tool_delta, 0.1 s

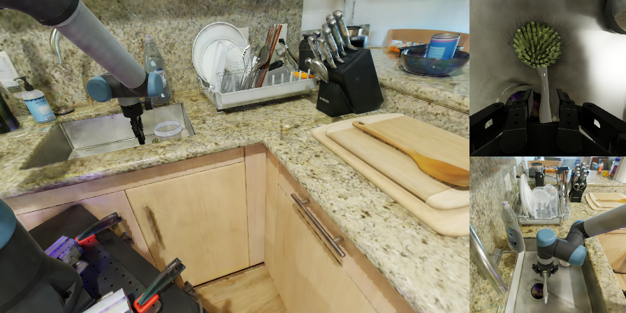R -418 441 859, 0 100 0, 29 0 -96, 30. Camera 509, -3 54 84, 100 6 0

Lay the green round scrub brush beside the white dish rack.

R500500503500500500499
